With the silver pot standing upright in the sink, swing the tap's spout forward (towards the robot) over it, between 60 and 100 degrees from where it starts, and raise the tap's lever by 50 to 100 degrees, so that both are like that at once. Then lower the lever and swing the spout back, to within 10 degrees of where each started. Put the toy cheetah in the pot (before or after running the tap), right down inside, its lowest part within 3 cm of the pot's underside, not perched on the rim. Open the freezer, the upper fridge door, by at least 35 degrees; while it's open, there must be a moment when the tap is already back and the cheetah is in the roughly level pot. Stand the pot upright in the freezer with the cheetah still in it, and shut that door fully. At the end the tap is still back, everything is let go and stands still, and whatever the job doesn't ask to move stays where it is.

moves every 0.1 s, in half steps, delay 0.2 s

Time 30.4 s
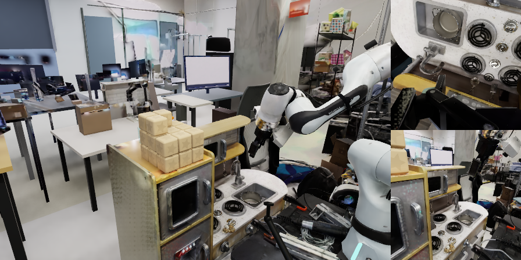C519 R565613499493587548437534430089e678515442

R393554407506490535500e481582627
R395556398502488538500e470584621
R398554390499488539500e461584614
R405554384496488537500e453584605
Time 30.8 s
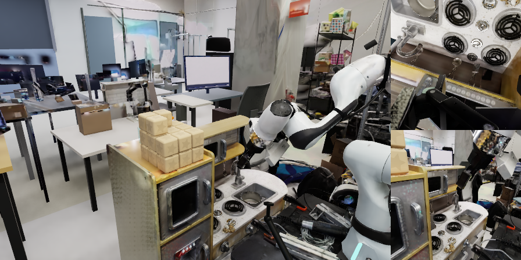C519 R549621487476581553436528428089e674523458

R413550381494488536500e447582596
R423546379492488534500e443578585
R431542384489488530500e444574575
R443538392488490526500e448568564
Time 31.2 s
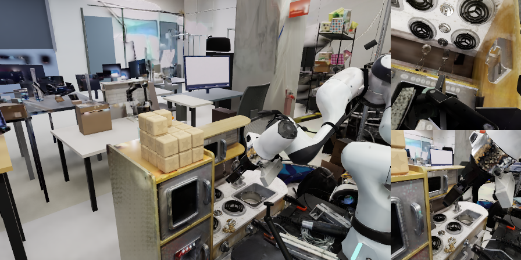C519 R537628472460576551438518424089e667530470

R455532404488492522500e454562552
R464526419489494520500e461554543
R475520437491494516500e471546533
R485514458494498511500e482536525
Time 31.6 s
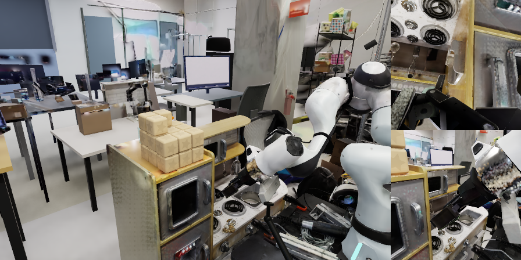C519 R528634454446572543442505419089e658538478

R492508479495500507500e493528517
R496506490
R499504496
R500504498
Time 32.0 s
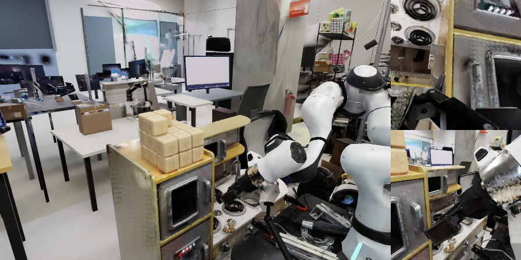C519 R526635449443571540443501418089e655540480

R500504498
R500504498
R500504498
R500504498
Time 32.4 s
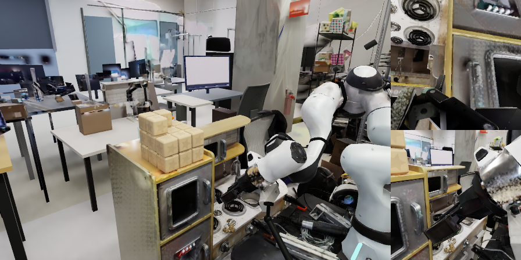C519 R526635449442571540443500418089e656541481

hold
hold
hold
hold
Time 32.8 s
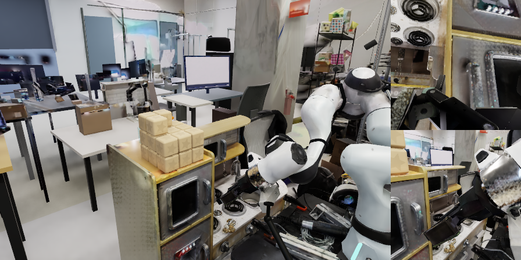C519 R526635449442571540443499418089e656543481

hold
hold
R484510511502498500481
R469520521502498500481
R452530530504498499466
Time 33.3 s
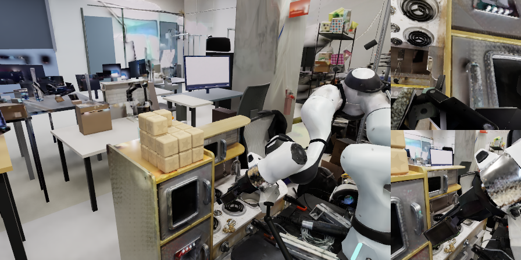C519 R526636449442571540443499418086e655543482

R441534536502498500477
R437526533500498500479
R438518531498498500489
R446508526498498500494
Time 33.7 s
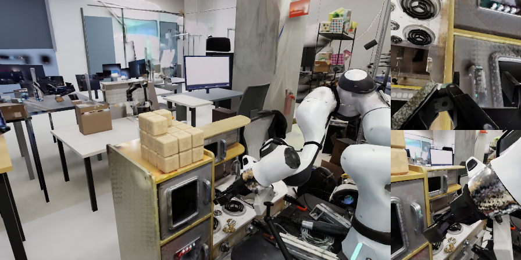C519 R520641453443570542443502418052e650545483

R455502524
R467498518
R474498513498494500500
R481498507498494500500
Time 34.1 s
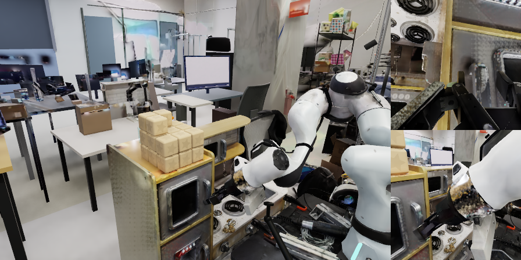C519 R515642456443570543441502419045e645547484

R485498505498494500500
R486496502498494500500
R486496502498494498500
R486496502498494498460
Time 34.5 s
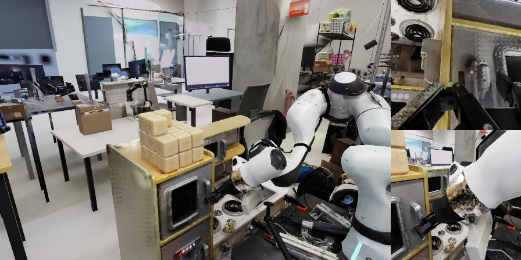C519 R514642457443570543441501419045e644547484

R489496504498494498460
R494500503498496498460
R500500500500498498468
R502502498500500498478
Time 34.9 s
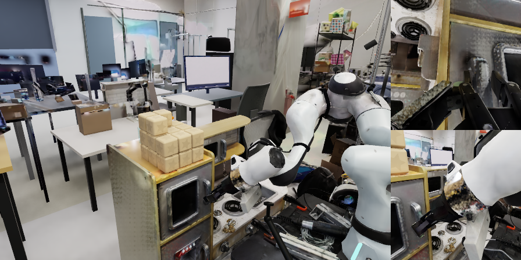C519 R512641458441570541444501417022e644547484

R502502498500500498478
R502502498500500498478
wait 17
R510502486500504498490
R518502473500508498490
R525502459500512498490
R533502446498514498490
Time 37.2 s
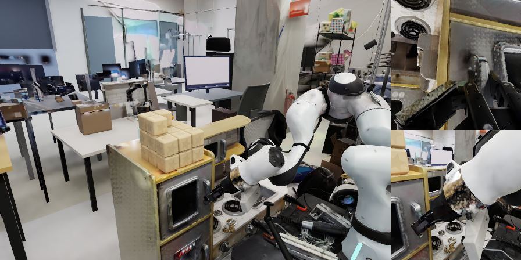C519 R512641458442570541444501417022e644547484

R538502435498516498490
R539502429498514500490
R537502421498512500490
R537502417496512501490
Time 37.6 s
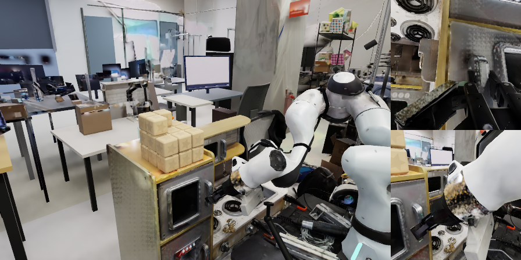C519 R514641455444570545439502421022e642547484

R534502415496510501490
R532502413496510501490
R527502418496508501490
R524502425496506501490
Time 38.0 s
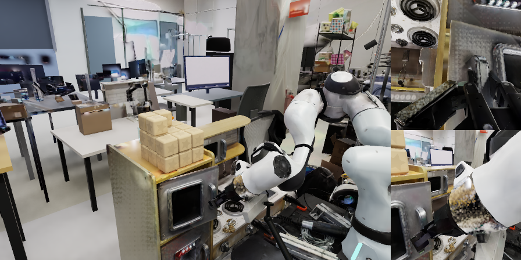C519 R517641449448570549433503425023e637546484

R518502436494504501490
R515502445494502503490
R512500451494500503517
R511500456494500503517
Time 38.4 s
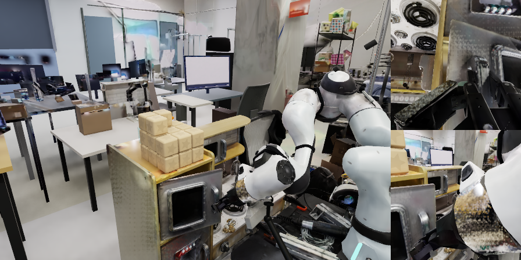C519 R519642443451570552430503428023e633546483

R511500458494498503517
R513498469496502503510
R525498478498488500509
R532498476498474500508
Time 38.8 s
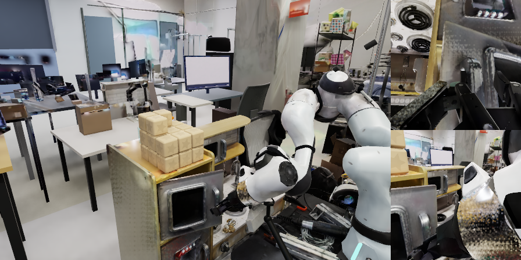C519 R519642439449571549432502427040e632546483

R541496477500460502514
R547494490502454502508
R549496504504450501515
R549500514506450501508
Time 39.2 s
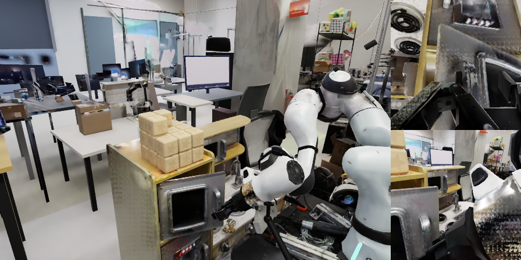C519 R521642433442572538444499417057e638546483

R543506527506450501516e608476481
R538510534506450499509e592476478
R533514541508448499516
R526514546508448499508
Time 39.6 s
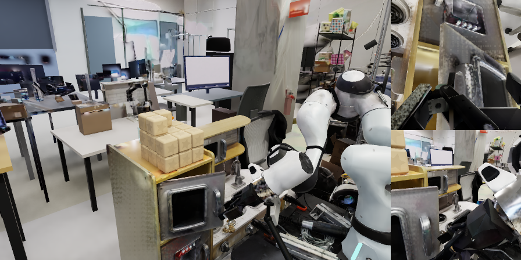C519 R525642435433571521467497406075e653545483

R512514536508448499512
R500514526508450499505
R483514493508450501500
R470516465508450501500
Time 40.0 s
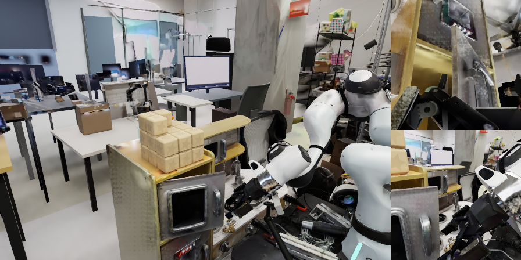C519 R528644439429571503493497400089e659545482

R478518433508458499500
R494520416506468499500
R507516422506476499500e469512509
R517514420504484499500e486524513
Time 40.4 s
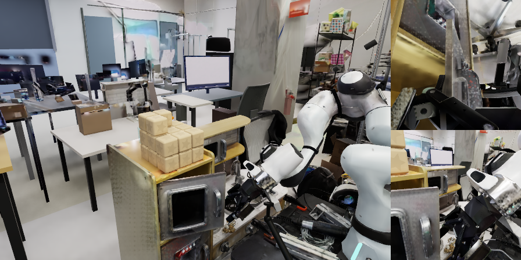C519 R525645433429570491512498401089e655545483

R523514419504488501500
R521514423504492501500
R512514415
R503512408503498504500
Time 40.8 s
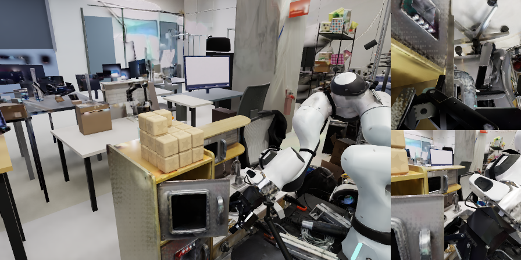C519 R526647420431570484522500402089e648548484

R498508417e471560523
R489506413e459564523
R483504410499504504500
R480504420499504504500
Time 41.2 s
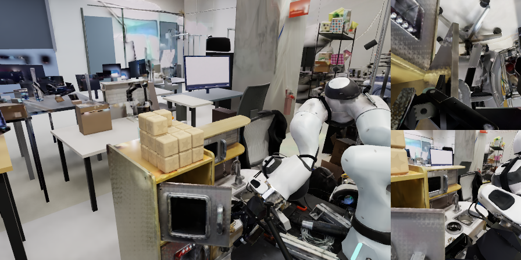C519 R526649409431570484524501403089e644553487

R474504417499504504500
R467504416499504504500
R471504436499506504500
R469502450499506504500
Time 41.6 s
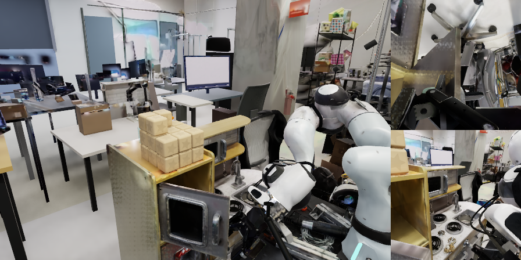C519 R523650395431570483524501403089e634561488

R472500464499506504500
R509494484501508504500
R544486497501510504500
R570482504501512504500
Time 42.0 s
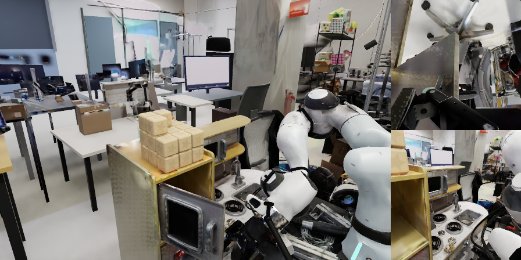C519 R520651387430569483524500403089e627564488

R575478538502514500500
R571474571503518495500
R561474597505520493500
R552480613507520491500
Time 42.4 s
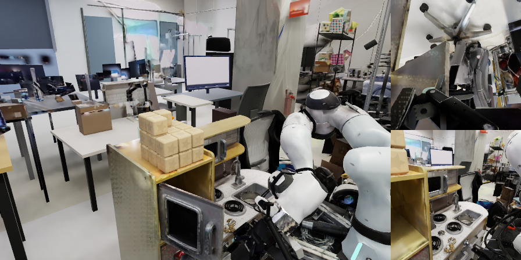C519 R528649387430569484521498402089e633564489

R546486614508516488500
R540490613508514486500e594404466
R533494588508510488500e563410465
R533496586508510486500
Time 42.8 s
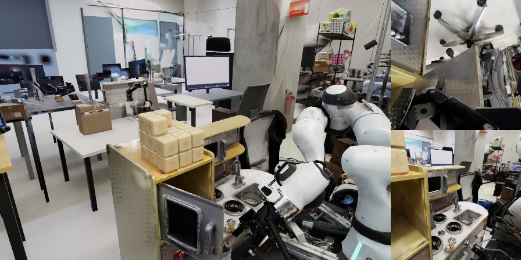C519 R532646402431572490512497401089e647558488

R531498588508510485500
R531496598508510485500
R525496585508508486500
R526496591508510486500e538418451
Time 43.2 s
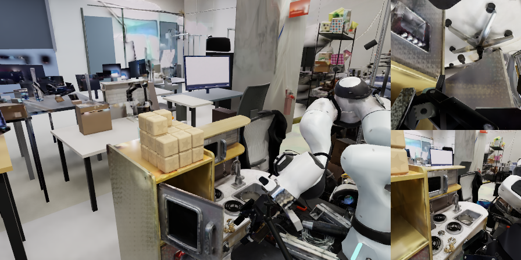C519 R534645413435576494506497400089e655550485

R526496593506510487500
R527496601506512485500
R525496585508510486500
R531496586508510485500e514414439
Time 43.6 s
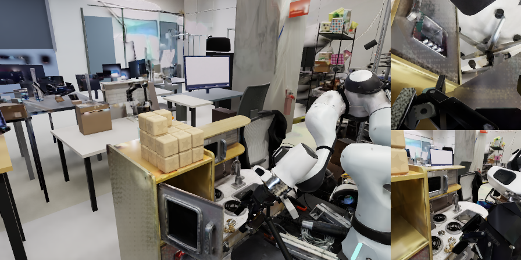C519 R536644425438579497501497400089e661543480

R535496587505512483500
R539496597505514481500
R536498583508512485500
R547498583507514483500
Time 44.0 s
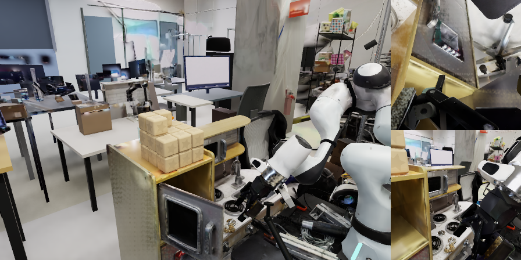C519 R538643437443582500495497400089e664535474

R556500580505516479500e495406412
R563498587502518475500e493402402
R557502571505514479500
R565504572504516477500
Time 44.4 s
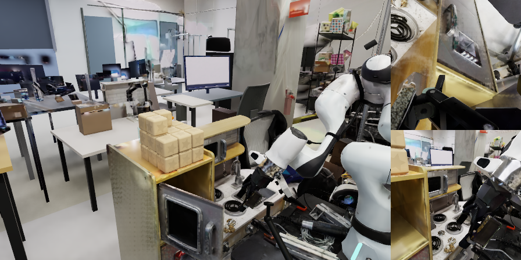C519 R542642448449586503487496401089e666527467

R574506566504518473500
R582506565499520472500
R578508552500516476500
R576514542500514478500
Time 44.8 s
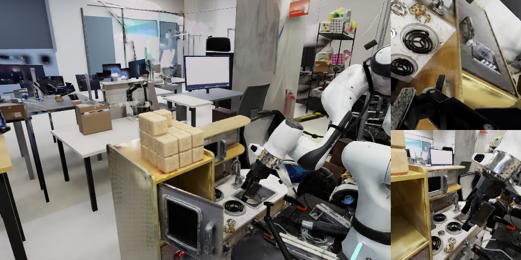C519 R548640460457590507478497402089e668519458

R568514531498512478500
R561512526499512480500
R554510519497510482500
R547508512498508486500e539512491
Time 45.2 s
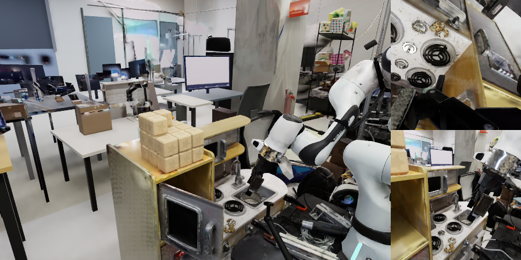C519 R555640468465593510471499404089e672517453

R542508507498506486500e538516496
R539506503496506489500
R535504504496506490500
R534504506496506490500
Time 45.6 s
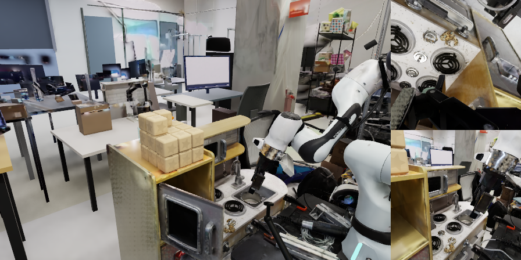C519 R559640471469595511468501405089e675518452

R534504506498504490500
R531504503498504490500
R526504500499502492500
R522504498499502492500
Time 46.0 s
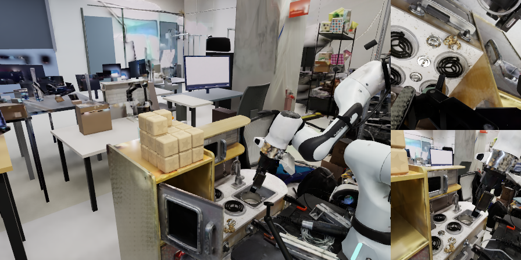C519 R561640472471595511466500406089e677519452

R522506496499500492500
R522506496499500492500
R520506497499500494500
R515504495
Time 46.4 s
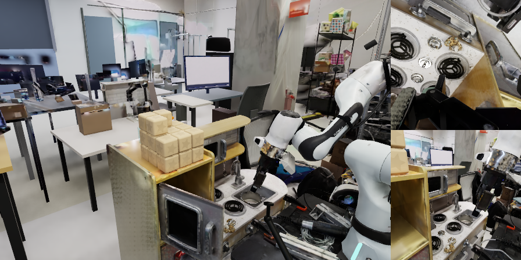C519 R562640473472596511465500406089e678519451

R513504494
R509502492
R505502493
R501500496
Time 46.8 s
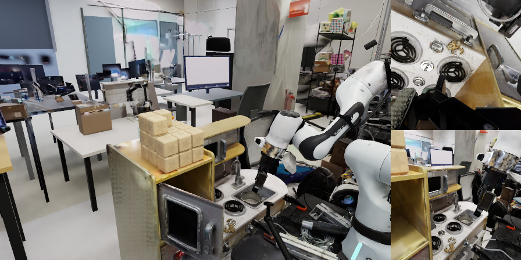C519 R564641473474596510465501406089e679519451

hold
hold
hold
hold
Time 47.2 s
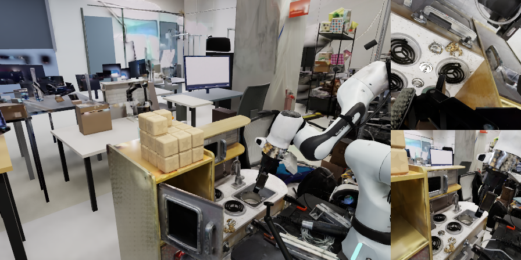C519 R564641472474596510465500406089e679519451

R499500504e496496499
R501500508502500498500e493494497
R502498514e488490492
R506494525503498493500e484484487
R508492537505496491500e478476479
R510488549508494488500e469468473
R512488557510494488500e458460467
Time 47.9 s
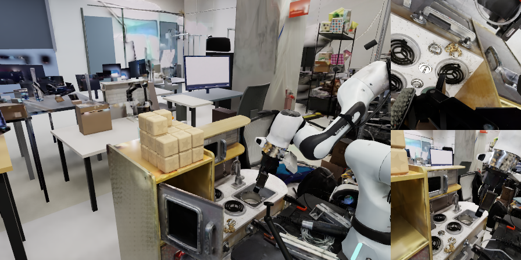C519 R565640473475596509466500406089e679519450

R513486563512492486500e449454462
R515486566511492484500e442450457
R514484569511490482500e433448455
R514482571511488482500e425448452
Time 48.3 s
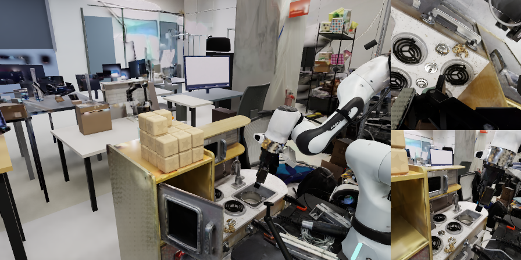C519 R566638479479597509470503405089e676515446

R512480573511486482500e416448449
R510480573511486482500e410450448
R507482574511484482500e402452448
R502484571511482480500e394456449
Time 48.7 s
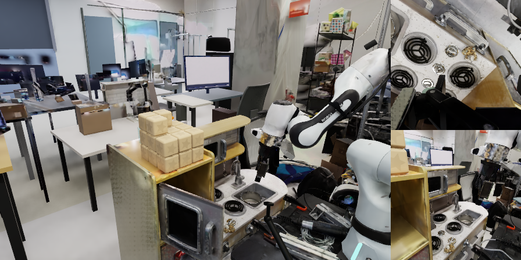C519 R568634487484598509477506403089e670510440

R497486567509480482500e386460450
R493490564509480482500e378466454
R488496563507478483500e373472457
R484502560507476483500e368478462
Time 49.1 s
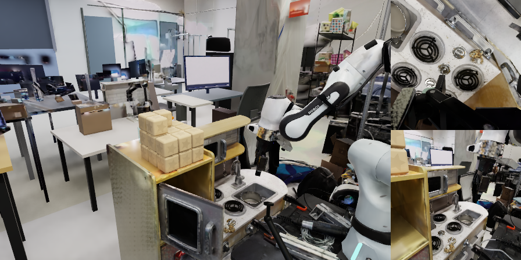C519 R568631493488599509486507401089e659505434

R477510557506474485500e364486464
R473516553504474487500e361494469
R468526550504472487500e358502476
R465536546502472489500e359512481
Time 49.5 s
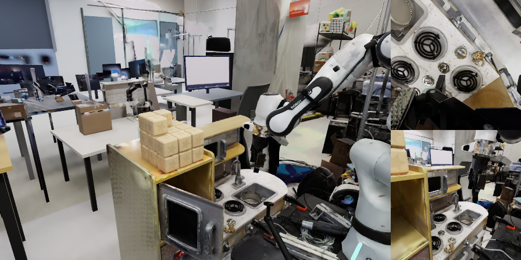C519 R566631498491599506499506400089e645502429

R462546541501470492500e358520490
R459558535499470494500e361528495
R457564532499470496500e364536501
R454572528499470496500e367542504
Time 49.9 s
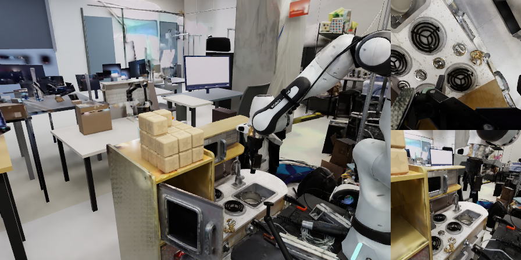C519 R561636500491600502514503401089e629503427

R454580526498472498500e372550512
R455588522498472500500e377556517
R459596519496474503500e384560522
R460600515497474505500e391566525
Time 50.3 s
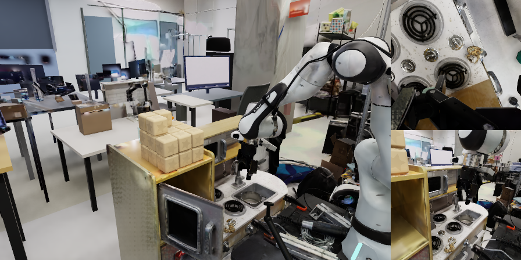C519 R555646500489599496528500404089e614508427

R461604511497476507500e399568527
R465606508497476507500e408570530
R466606506497478509500e414572533
R470604503497480509500e423572534
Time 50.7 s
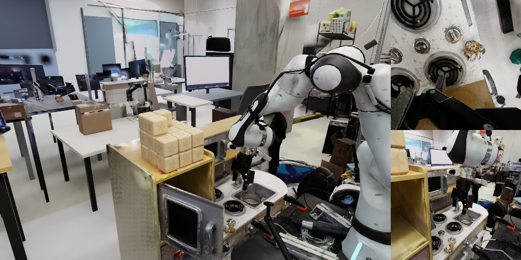C519 R551660499484598490539497408089e602515431

R474602500497484509500e431572534
R476598500497486509500e439570533
R479594497499486508500e445566532
R482588499499488508500e452564530
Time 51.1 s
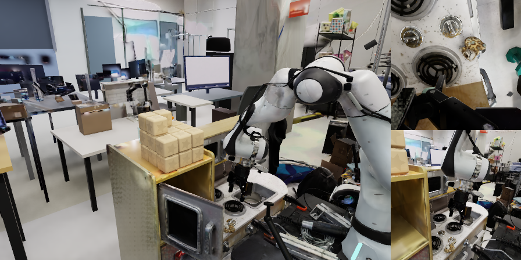C519 R547674496479597485547497412089e593523435

R486582498501490508500e458560527
R488574500501492508500e464554524
R492564499501494506500e469548521
R494554503501494504500e475542519
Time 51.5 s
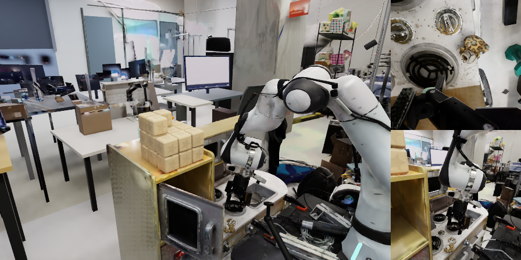C519 R545684493474595482552498414089e588530438

R495544505e480534516
R495532509e484526511
R498524511e489520508
R500516510
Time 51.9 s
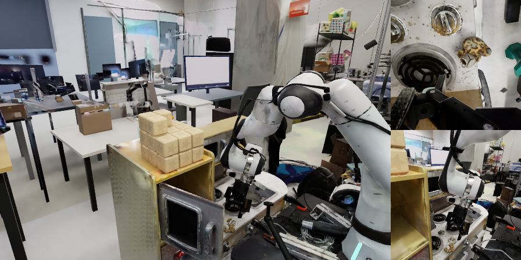C519 R545690491472594481554499416089e585534440

R500514510
R502512510
R502512512
R504512510
R504510510
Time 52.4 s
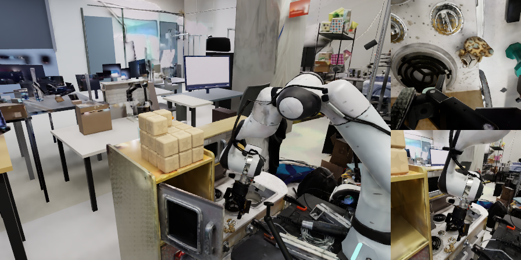C519 R544691492472594481554499416089e585535441

R503508506
R503504506
hold
hold
